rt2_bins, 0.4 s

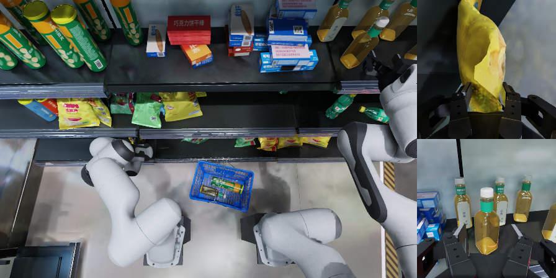R 466 -474 600, 95 -19 -26, -19 -98 0, 62. L 589 495 -294, 89 3 -46, 37 57 74, 42. Camera 0 45 1150, 36 0 -93, -1 -100 0

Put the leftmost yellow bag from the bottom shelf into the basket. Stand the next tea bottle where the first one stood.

0 128 128 128 128 128 128 70 120 126 132 128 128 128 130
